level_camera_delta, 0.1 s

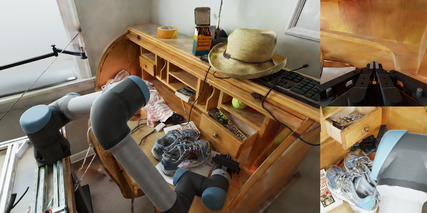R 319 695 552, 48 29 83, 87 0 -50, 1. Camera 856, 0 58 81, 100 0 0

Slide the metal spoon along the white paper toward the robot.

R492500479498509502499
